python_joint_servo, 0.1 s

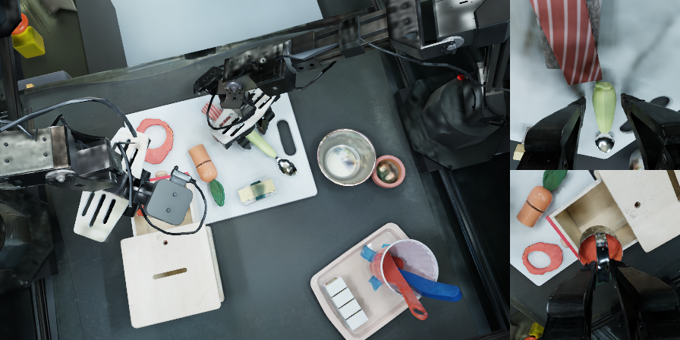R joints -3 -10 21 -4 74 34, 23 -156 193, 7 7 -100, 82 -57 1, 12. L joints -15 28 4 8 64 39, -76 61 19, 15 9 -98, -52 85 0, 35. Camera 156 -8 769, -21 7 -97, 26 96 1
right.servo_j([-0.045, -0.172, 0.366, -0.062, 1.290, 0.588])
right.gripper.move(0.012)
left.servo_j([-0.254, 0.483, 0.076, 0.136, 1.108, 0.686])
left.gripper.move(0.035)

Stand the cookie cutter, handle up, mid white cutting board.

right.servo_j([-0.038, -0.150, 0.341, -0.057, 1.288, 0.530])
right.gripper.move(0.005)
left.servo_j([-0.253, 0.461, 0.070, 0.132, 1.135, 0.690])
left.gripper.move(0.036)
